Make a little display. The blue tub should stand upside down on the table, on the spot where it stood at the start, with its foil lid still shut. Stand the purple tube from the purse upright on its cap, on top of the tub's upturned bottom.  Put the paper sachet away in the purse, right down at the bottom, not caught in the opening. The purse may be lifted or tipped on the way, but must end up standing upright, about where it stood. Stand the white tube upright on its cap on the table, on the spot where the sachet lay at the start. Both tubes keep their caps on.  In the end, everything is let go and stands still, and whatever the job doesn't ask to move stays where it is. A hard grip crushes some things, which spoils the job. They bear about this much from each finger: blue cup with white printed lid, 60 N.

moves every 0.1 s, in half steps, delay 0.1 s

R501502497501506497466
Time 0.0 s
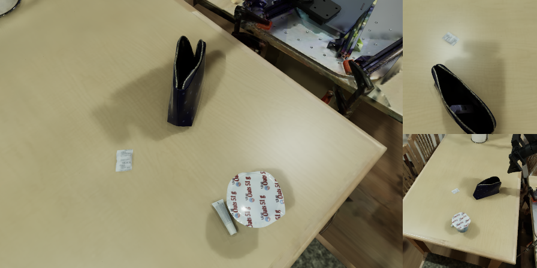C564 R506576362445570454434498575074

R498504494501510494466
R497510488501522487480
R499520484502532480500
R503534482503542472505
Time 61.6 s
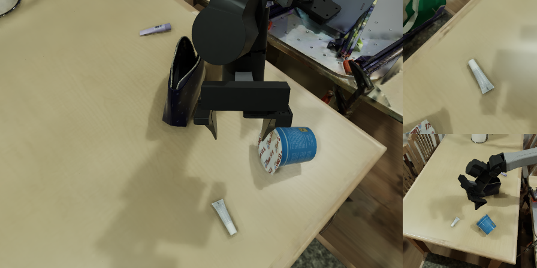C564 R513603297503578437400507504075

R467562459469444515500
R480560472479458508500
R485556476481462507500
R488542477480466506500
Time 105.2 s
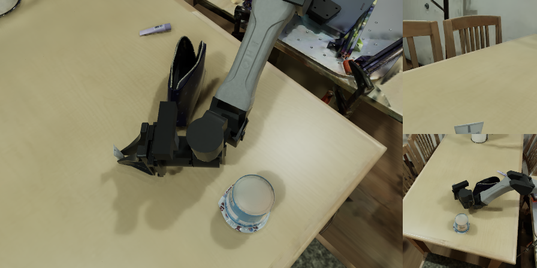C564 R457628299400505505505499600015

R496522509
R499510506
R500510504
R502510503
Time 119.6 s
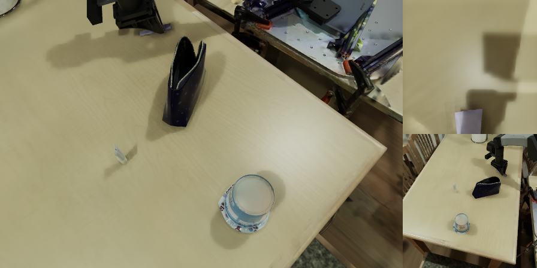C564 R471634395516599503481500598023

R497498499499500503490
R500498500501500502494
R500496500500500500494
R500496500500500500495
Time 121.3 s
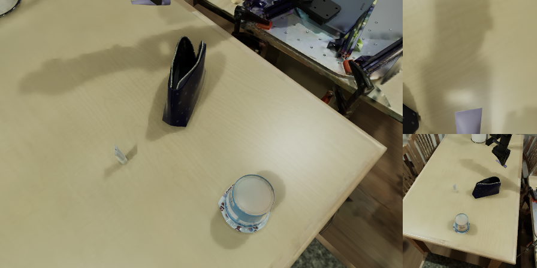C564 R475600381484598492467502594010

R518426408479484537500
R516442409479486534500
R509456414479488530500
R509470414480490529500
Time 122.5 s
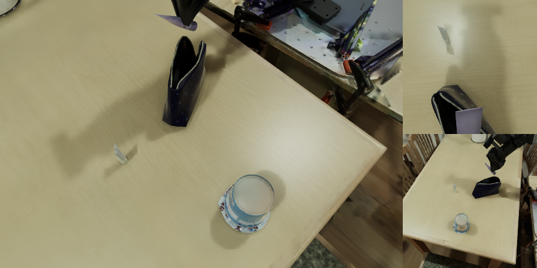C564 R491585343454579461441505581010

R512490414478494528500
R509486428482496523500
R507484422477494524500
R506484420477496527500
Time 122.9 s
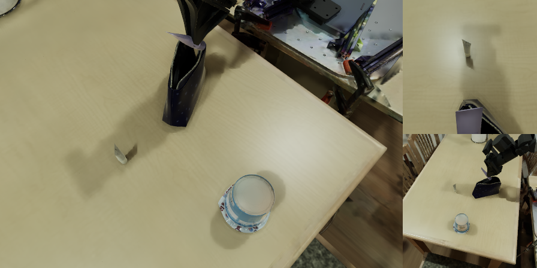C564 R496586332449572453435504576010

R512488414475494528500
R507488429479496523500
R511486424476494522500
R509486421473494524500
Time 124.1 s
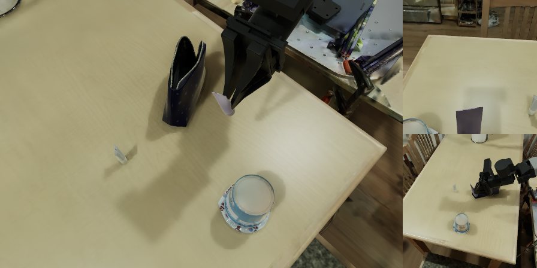C564 R509589303444542428422503563010

R516526414475490523500
R512524433481492519500
R520526431480490517500
R520522428477490519500
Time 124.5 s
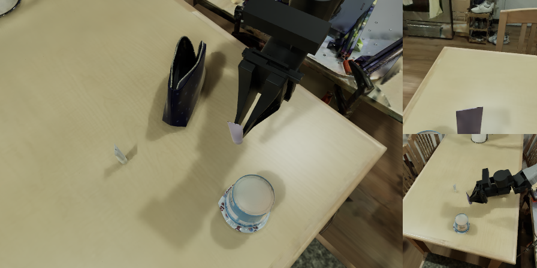C564 R514594292446530421418502557010

R524528418473488522500
R520530438480490517500
R520530445482490516500
R514522451481492515500
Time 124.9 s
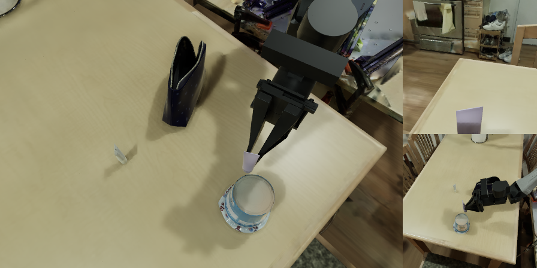C564 R518599282450520416414500551010

R514520448480492513500
R511522458483494511500
R509520466486494509500
R506512472488496508500
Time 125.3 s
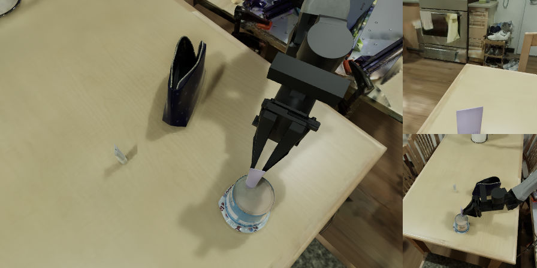C564 R519604278451513414413499549010

R502510477489496505500
R502512480492498505500
R503518482495498503500
R502524485
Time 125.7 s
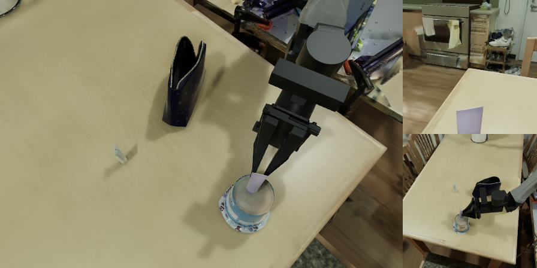C564 R519604277451509413413499549010

R503526486
R503528486
R504524488
R504520488
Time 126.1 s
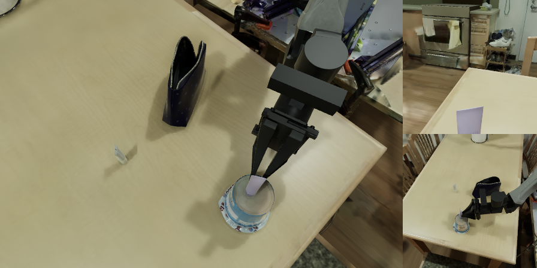C564 R519606277451509413413499549010

R504516488
R502514489
R502516489
R504516491
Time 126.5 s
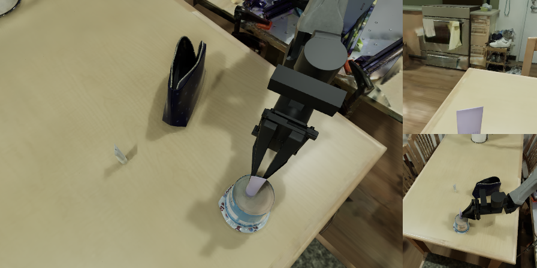C564 R519606276451508413413499549010

R504514491
R503510493
R502510496
R502510499
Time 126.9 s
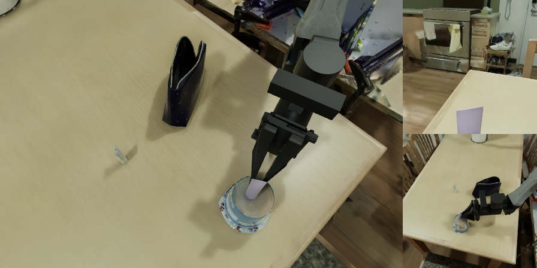C564 R519607275451506413413499549010

R503510501
R503508501
R503508501
R501508502
R501508502
R501508502
R501508502
R501508502
R501508502
R501508502
R501508502
R501508502
R501508502
R501508502
R501506502
R502504503
R502502506
R502502506
R502502506
R502502506
R502502506
R502502506
R502502506
R502502506
R502502506
R500502504
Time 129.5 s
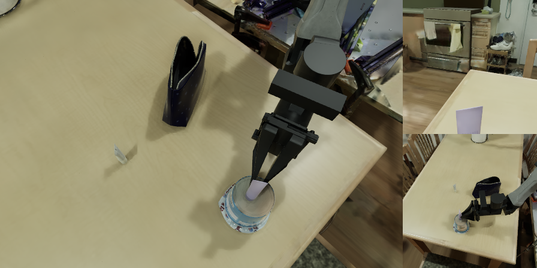C564 R519607275451507413413499549010

hold
hold
hold
R500502500500500500540
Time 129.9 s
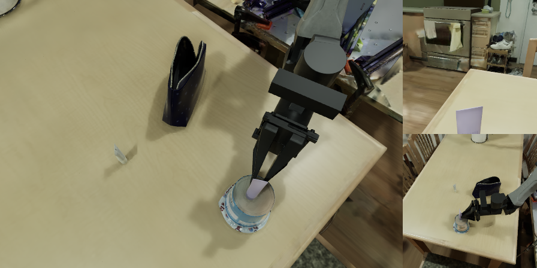C564 R519607276451507413413499549010

R499500498500500500540
R498494497498500501530
R495468489488502503508
R494462487486502504500
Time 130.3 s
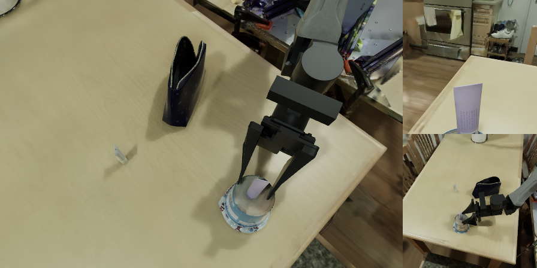C564 R520612277452514413412497548052

R494462487486502504500
R501458502486502504500
R510456515486502504500
R523450540491502501500
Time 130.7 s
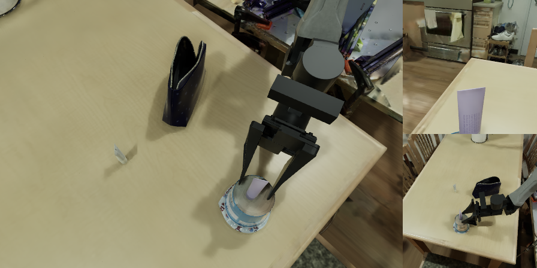C564 R520611277452512413412497548050

R532444562497502499500
R523442547
R518440550501502497500
R518456562507500493500
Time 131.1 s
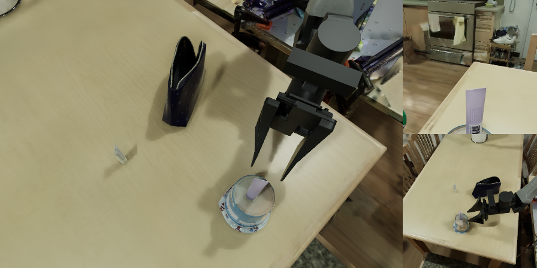C564 R526602284454509412411498546050

R521476574515498490500
R523484580518494491500
R523490585520490490500
R524502587521488489500
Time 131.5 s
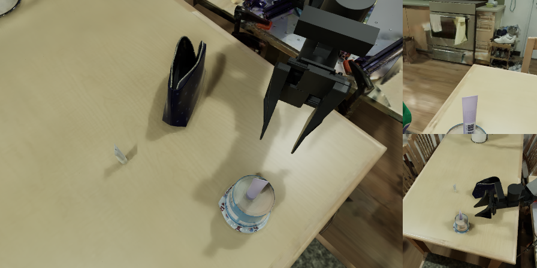C564 R529595294456514411410498544050

R524506589522488491500
R519508583522488491500
R520512577521488492500
R518516566519490493500
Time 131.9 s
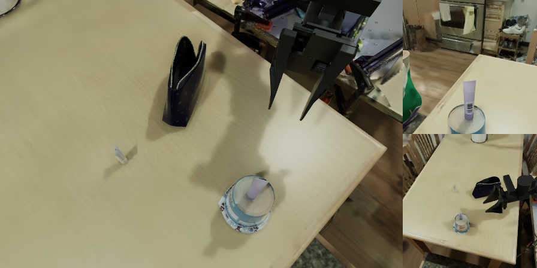C564 R532592305461520410408499540050

R516522559519490493500
R513524551517492494500
R509522544516494495500
R509520540514494496500
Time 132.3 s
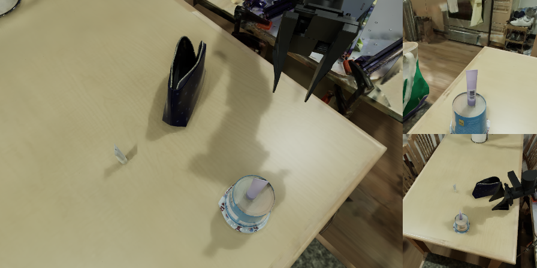C564 R534591311466525410407500535050

R506518536512496497500
R505518535511496498500
R505516535512496500500
R505516535512496500500
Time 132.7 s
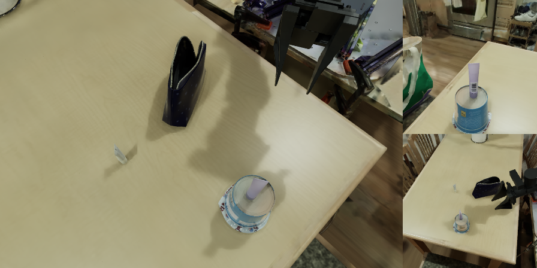C564 R536591315468528409406500533050

R501514528509498499500
R501516523509500499500
R498520520509500499500
R499520517509500499500
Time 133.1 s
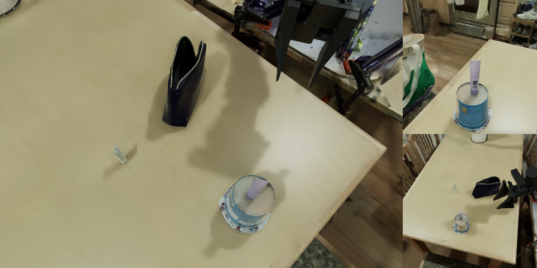C564 R536591316469530410405500532050

R498516515507500500500
R498514515
R497512514
R499508510
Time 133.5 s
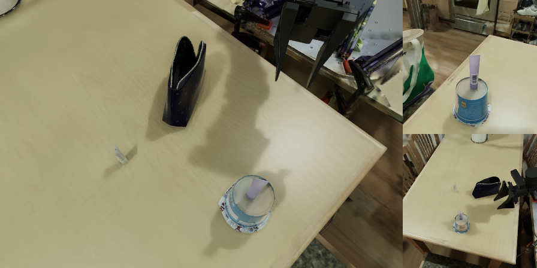C564 R536592318469532410405499532050

R498502504
R500500500
hold
hold
